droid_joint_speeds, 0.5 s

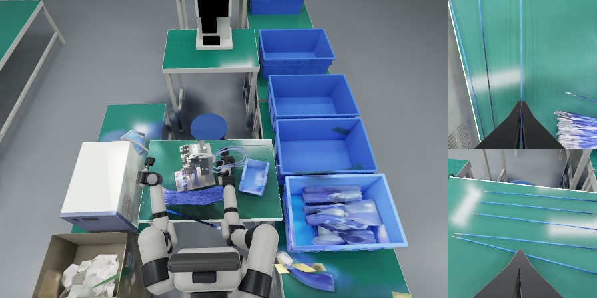R joints 0 -20 1 -78 -23 22 -8, 646 -62 17, 87 14 -47, 16 -99 0, 0. L joints -1 2 12 -110 -81 70 -93, 493 323 49, 36 -9 -93, -19 -98 2, 1. Camera -90 -46 1288, 53 -2 -85, -3 -100 0

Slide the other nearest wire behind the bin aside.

[-0.30, -0.06, 0.20, 0.47, -0.02, -0.05, 0.02, 1.00, 0.00, 0.00, 0.00, 0.00, 0.00, 0.00, 0.00, 1.00]
